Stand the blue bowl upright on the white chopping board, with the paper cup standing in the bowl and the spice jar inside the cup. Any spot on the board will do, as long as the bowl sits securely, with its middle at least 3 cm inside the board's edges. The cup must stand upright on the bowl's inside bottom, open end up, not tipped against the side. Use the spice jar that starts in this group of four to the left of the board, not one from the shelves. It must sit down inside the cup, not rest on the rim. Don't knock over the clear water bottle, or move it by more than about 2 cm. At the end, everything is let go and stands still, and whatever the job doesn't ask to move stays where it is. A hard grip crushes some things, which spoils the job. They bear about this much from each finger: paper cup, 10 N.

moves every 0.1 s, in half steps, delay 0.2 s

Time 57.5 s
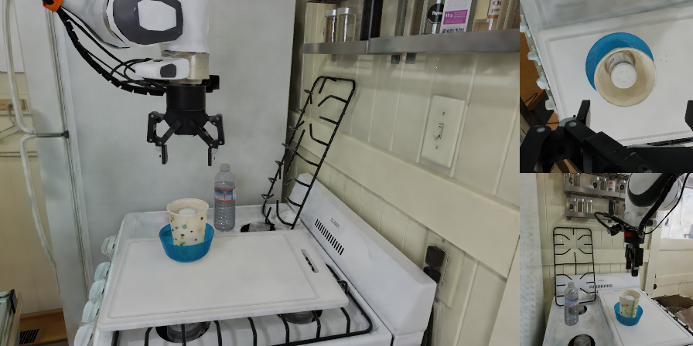C519 R465556421500600500600500503087e375460347

done
